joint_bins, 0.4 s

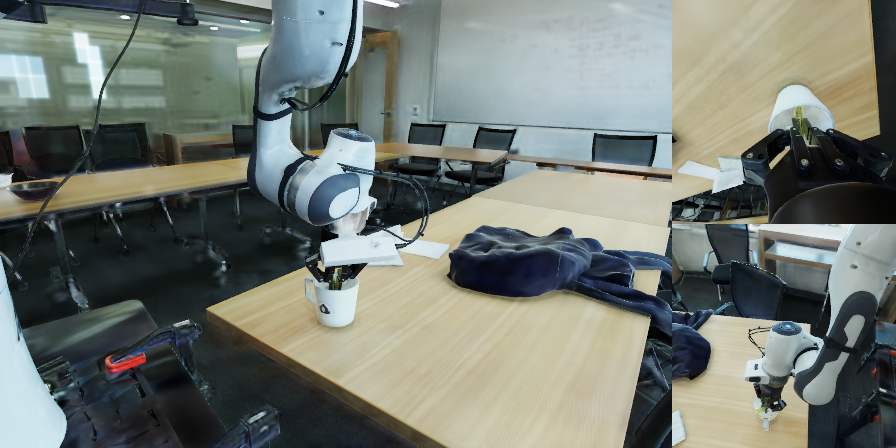R joints -3 51 20 -117 -4 176 -55, 564 230 70, 12 28 -95, -92 40 0, 16. Camera 72 -384 451, 60 74 -29, 78 -63 1

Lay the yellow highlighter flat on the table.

120 101 137 111 132 118 130 0
